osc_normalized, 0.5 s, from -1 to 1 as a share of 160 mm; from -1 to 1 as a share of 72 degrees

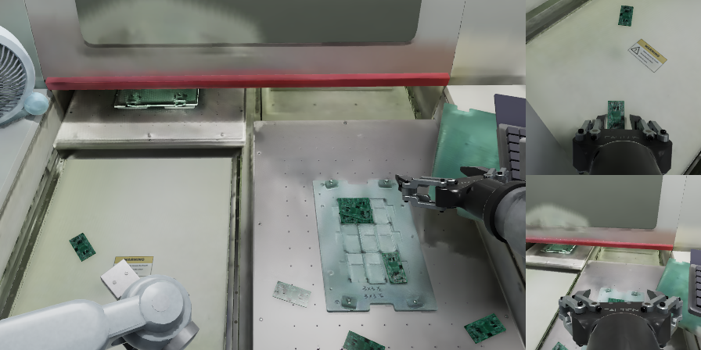R 538 -201 359, 81 14 -57, 16 -99 -3, 101. L 435 265 28, 27 27 -93, 71 -70 0, 43. Camera 115 50 857, 65 -1 -76, -2 -100 0

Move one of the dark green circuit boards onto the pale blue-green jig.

[0.000, 0.000, 0.000, 0.000, 0.000, 0.000, -1.00, 0.012, 0.022, -0.042, 0.000, 0.000, 0.000, 0.14]
